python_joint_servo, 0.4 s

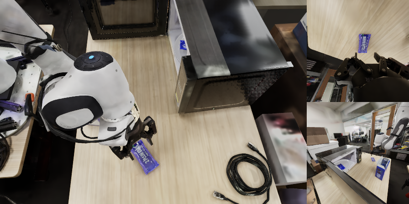R joints -33 29 1 -126 -49 172 70, 524 -299 92, 20 -28 -94, 82 57 0, 68. Camera 555 -446 705, 3 45 -89, 100 -6 0
arm.servo_j([-0.578, 0.512, 0.010, -2.202, -0.859, 3.003, 1.227])
arm.gripper.move(0.068)

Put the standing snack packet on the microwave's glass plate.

arm.servo_j([-0.485, 0.591, -0.083, -2.152, -0.915, 3.033, 1.347])
